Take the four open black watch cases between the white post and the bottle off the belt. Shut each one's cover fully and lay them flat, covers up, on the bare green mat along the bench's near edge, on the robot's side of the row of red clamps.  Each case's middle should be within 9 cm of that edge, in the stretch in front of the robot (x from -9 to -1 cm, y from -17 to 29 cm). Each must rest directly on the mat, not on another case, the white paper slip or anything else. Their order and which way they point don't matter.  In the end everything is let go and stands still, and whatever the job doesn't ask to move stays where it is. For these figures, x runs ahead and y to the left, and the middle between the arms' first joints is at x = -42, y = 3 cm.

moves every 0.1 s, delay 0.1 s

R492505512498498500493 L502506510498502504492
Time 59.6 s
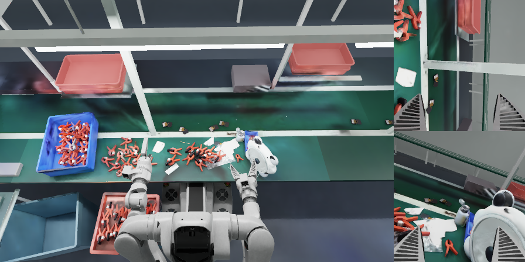C560 R564794371501538593594469512119e541756210 L434776386498537593498407537119e449782232

R484510524495496500492 L503512520495505509492
R480507531496494501500 L505512525495506511495e447521537
R482505533496494501492 L504509527496506511491e411506531
R482508534495494500492 L503513526497507511491
R489502523498497500500 L502509516495505509500e359447550
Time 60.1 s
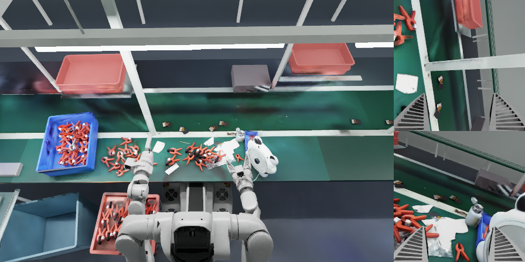C560 R557801381493547588593471522104e548774224 L435782395499543590513411543104e426785245

R492500520499497500500e508523531 L502507514495504508500e355413575
R489508525496495500492 L503513519493505511491e368387601
R486510533495494501492 L501521526491506515491e400383612
R488506532496495500500 L495520530492506518495e433394604
R489506532496495500492 L487517535493505520491e460406595
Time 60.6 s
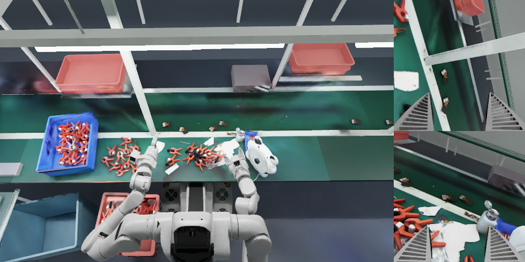C560 R551805393486553583591474532093e556789246 L442788402505550586525416548092e383763270

R488509534495494500492e512516558 L484510540495505520491e482424581
R489508531496495500500e507511551 L485494540499504516500e495448558
R489506532496495500494 L494490540500504513493
R488509533495495500494 L499492540499504512493
R489507531495495500500 L501490540499503511500
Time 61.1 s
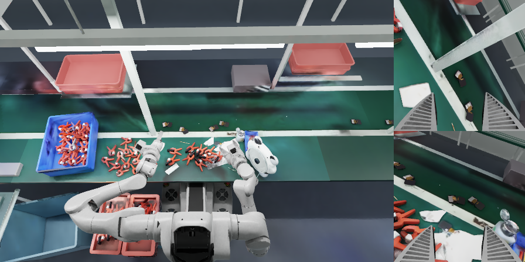C560 R545811407479561576588478542080e562795271 L442802413499563578550433555078e375735303

R489507531495495501496 L502491543499503513494e520450568
R488508533495494501500e498497547 L504494548498503515494e534439580
R489507530495495500500e495496542 L503493550498503516500e539439576
R486506531495495500500 L500494556498503520500e551437577
R487507534495494501500 L498493561498502521500e560440572
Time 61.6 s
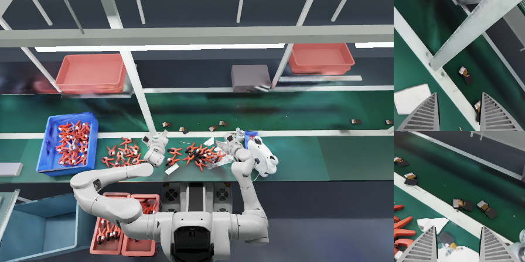C560 R538817421471568567584484552073e564794293 L445811421495570571561446558070e384723326

R489506532496495501500 L500488559499502518500e557452556
R488505531496494500500 L508486553501502514500
R485507532494493500500 L508510535496501513500
R488504532495495500500 L506517527494500512500
R489503532496495501500 L506515528495499511500
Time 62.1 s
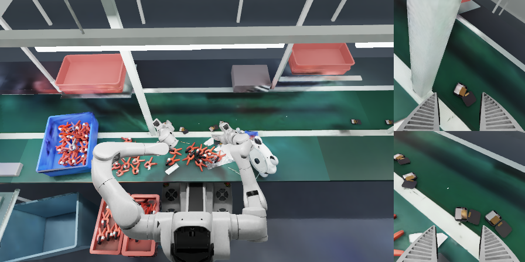C560 R532823436465574557578490561073e563788312 L444815442476572565573470561070e409709349

R485506533495494501500 L503518529495499512500
R486505531495494500500 L502518527495500511500
R486502528496495501500 L502519522494500511500
R488502525497496501500 L500518518494499510500e551509507
R489502522497496501500e498477526 L503514517496500508500
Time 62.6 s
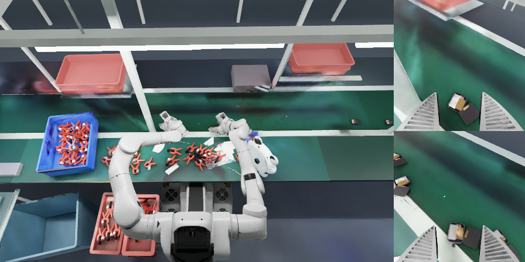C560 R526828449460579547573497568073e560778329 L443824455460572557575490565070e432711357

R491500519498496500500e501478523 L505509516498501506500
R499498517499498499500 L502511510497500505500
R499498511 L500509505498500503500
R498501505 L502509499
R499504500 L502509496e509502499
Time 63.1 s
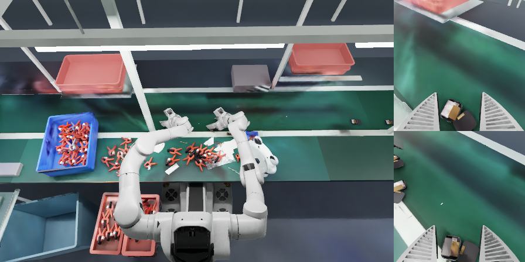C560 R523829455458580542570500571073e559770338 L444828461454570554576499565070e447717358

R500505498 L502508497e508501499
R501506498 L504501502
R502505499e508501499 L502501501
R503505499e509501499 L501504499
R506505499 L502505498
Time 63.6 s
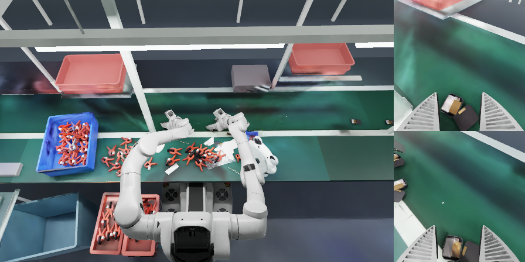C560 R523832455457580542570500572073e560771337 L445831460454571554576500565070e449718358

R503503499 L502505499
R500503498 L501503500
R499502499
hold
hold
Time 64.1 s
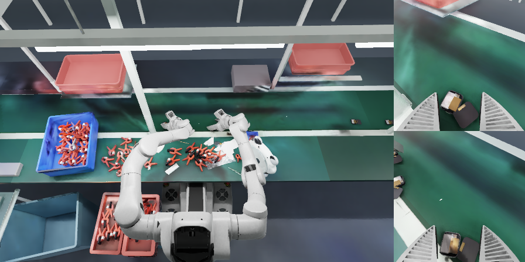C560 R524832455457580542570500571073e561771337 L445833459454571554576500565070e449719358

R489503503500499500495 L492501504
R479505507500499500495 L485502508
R484505505500500501494 L486504506
R495504501500500501494 L492506502
R502506498500500500494 L498507499
R503508498500500500494 L500508497
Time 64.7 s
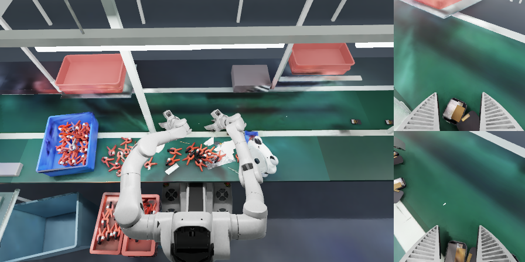C560 R519835456457580541569500572062e557770338 L441834461454570554576499565070e448720358

R504507499 L502507497
R504505499 L502506498
R505505495500501500507 L502505499
R507506492500501500507 L501504499
R508505490500501500508 L502502497
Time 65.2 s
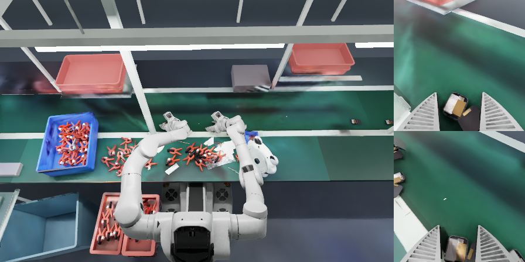C560 R520838454457580542569499572060e558772336 L442837460454571554576500565070e449722357

R509503490499501500505 L503501495
R510503488 L504501492
R511503487 L503499492
R510503487 L504498492500499500495
R509503488 L504498492500500500495
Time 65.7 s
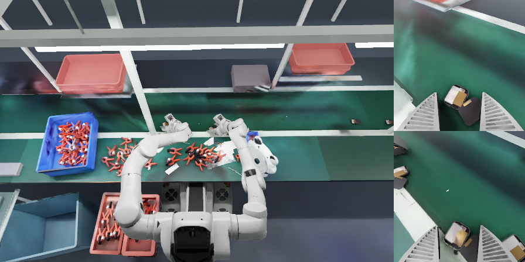C560 R523838449457580542569499572066e562776332 L444838457454571554576499565069e449722357

R507503491 L503499495500500500494
R507502493499500500495 L502499496500500500494
R508501493499500500495 L502499496500500500494
R508501494499501500494 L503499496500500500494
R507501495500501500494 L503499497499499501494
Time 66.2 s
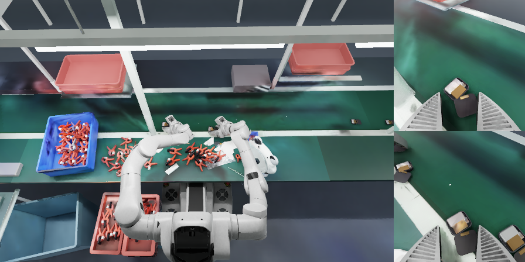C560 R526838446457580542569499573060e565778329 L446838455455571554576499565058e448721358

R506500496500501500494 L503500497499500501494
R506500496499501500494 L503501496500500500494
R506499496 L503502495
R505499498 L501500497
R504500499e506499499
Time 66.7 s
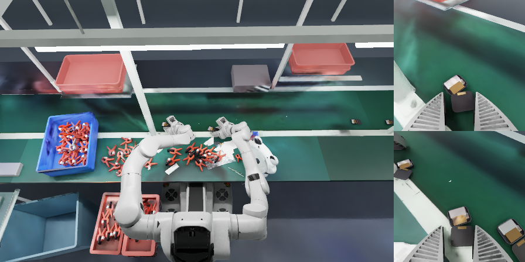C560 R528838444457580542569500572049e566779327 L447838454454570554576499565049e449721357

R503500500e506499500
R503500500
R502500501
hold
hold
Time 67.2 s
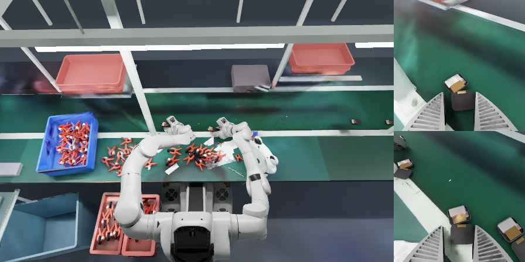C560 R528838444457580541570500572049e568779327 L447838453454571554576499565049e449721357

hold
hold
R501500500500500500495 L499500500500500500495
R500500500500500500495 L500500500500500500495
R500499500500500500495 L500500501500500500495
R500500500500500500495 L500500501500500500495
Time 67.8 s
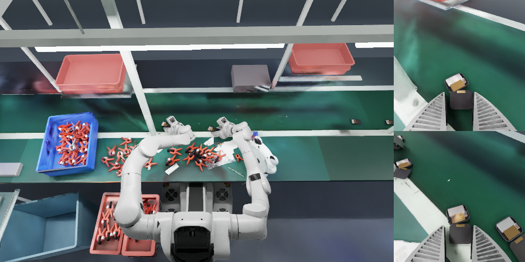C560 R528838444457580542570500572043e568778327 L447838453454570554576500565044e449721357

R500500500500499500495 L500500501500500500495
R500500500500499500495 L501500500499500500495
R499499500500500500495 L501501500499500500495
R499499499500500500495 L500501500500500500495
R499500499500500501495 L500500499500500499495
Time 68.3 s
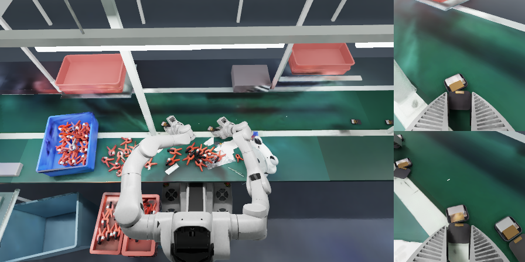C560 R529838444457580541570500572036e568778327 L447838454454570554576500565037e449721357

R499501500500500500495 L501501499500500499495
R499501499500500500508 L500500500500500500508
R500494500 L500494500
R500488500 L500488500
R501476497 L499475497
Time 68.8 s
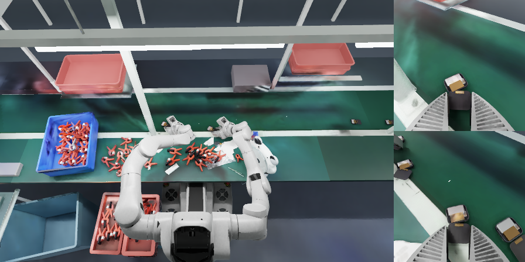C560 R528837444457580541570500572036e568778328 L447837453454571554576500565036e449719358

R501465495 L499465495
R502454490 L498453490
R502448485 L499444487
R503466491 L500460494
R503488499 L499480502
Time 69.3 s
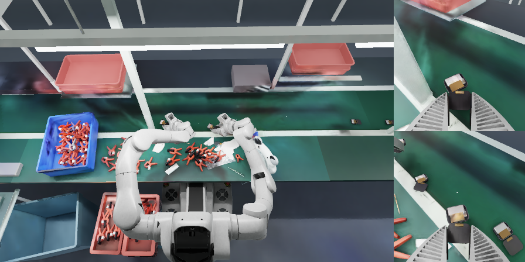C560 R528819439457580541569501572036e574775329 L448820448454571553576500565036e446703357

R501499501 L497496500
Re505498500 L498499499
R501498501e505498500 L498499499
R503497502 L498499499
hold
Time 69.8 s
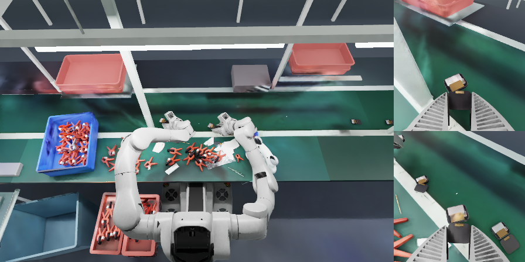C560 R529818438457580541570500572036e576774329 L448817448454571554576500565036e445700357

hold
hold
hold
hold
hold
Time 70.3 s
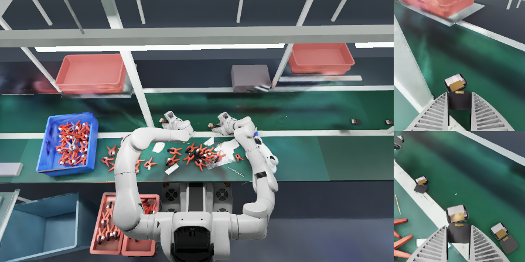C560 R528817439457580542570500572036e576774330 L447817448454571554576500565036e444699356

R502498491496493498500 L499499489495505498500
R503495482491487497500 L497499477490511497500
R510489484490486496500 L496496473488514496500
R512486486491486495500e525458524 L497494473489514496500
R511485486491485495500e523455523 L498494474489514496500
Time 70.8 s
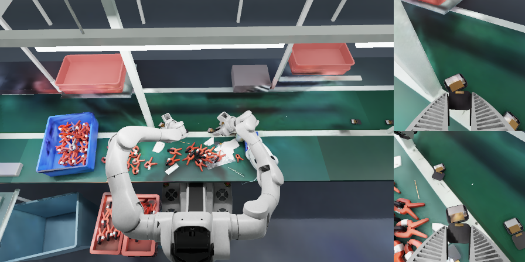C560 R528818429455586522556508583036e582764336 L446817438464579549584505553036e433690354

R515482491492486495500 L498494473489514496500e462481484
R512481491492486496500 L498494473489514496500e463484483
R511479491493486496500 L498495472488514496500
R510476493493486496500 L498495473488514496500
R508475493493486496500 L498495473489514496500
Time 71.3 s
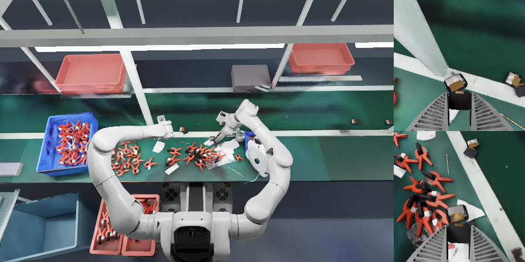C560 R532816417460591491533523592036e589741346 L445816423481591538595508530036e417681346

R505473491495485495500 L498495472489514496500
R502473488495484493500e479431518 L497496470488514496500
R496478482498487491500e485442511 L496496473490513497500
R493482478501490488500e491454504 L496497475491511497500
R492489474500492490500 L498498479493509497500
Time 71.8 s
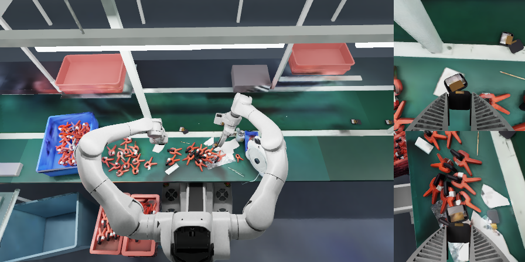C560 R534811405476593473516531594036e585714353 L444815408494597522600505506036e409677340

R492499471503498489500 L496499476492509497500
R490505469507502488500 L496500470491511497500
R491502472506502490500 L496500475493509498500
R492502473506502490500 L496500473492509498500
R490505470507503488500 L496501468491510497500e488507496
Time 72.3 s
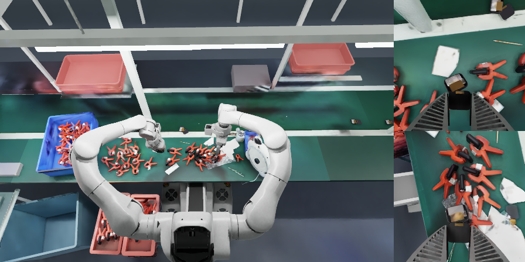C560 R530812391495598480521520596036e585704353 L443815394501600508599500489036e405676337

R492504473505502490500e486495505 L496501472493508498500e488508496
R493508470505502489500e481503508 L497504470492508497500
R491507471508503487500 L497504465490511497500
R493507471506502489500 L496503471492509498500
R493511470506501487500e461479506 L496508472492509498500
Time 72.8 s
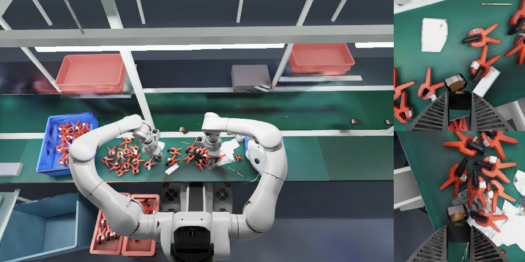C560 R526814378511599491529505595036e576702355 L441815379505600494596493474036e401679336

R492515468507501485500e445465504 L496512469491510497500
R492511481508500487500e445464500 L496512472491508497500
R498517493505498490500e455485500 L497519479492507498500
R504525497502497493500 L496526484493507498500
R505527495499498494500 L496527483493507498500
